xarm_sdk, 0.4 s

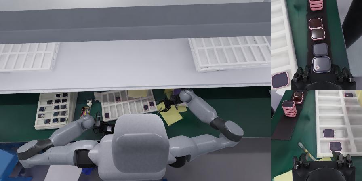R 362 -229 103, -5 52 -85, 98 18 5, 69. L 198 220 51, -3 -40 -92, -100 8 0, 50. Camera 6 -33 1343, 39 1 -92, -2 -100 -2
right.set_servo_cartesian([362.0, -229.1, 102.7, 176.6, -31.5, 102.1])
right.set_gripper_position(658)
left.set_servo_cartesian([197.6, 220.4, 50.9, -179.9, -23.7, -94.9])
left.set_gripper_position(479)

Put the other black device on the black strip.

right.set_servo_cartesian([362.0, -229.0, 102.8, 176.6, -31.5, 102.2])
right.set_gripper_position(667)
left.set_servo_cartesian([192.8, 219.5, 48.1, -179.9, -23.7, -95.4])
left.set_gripper_position(362)
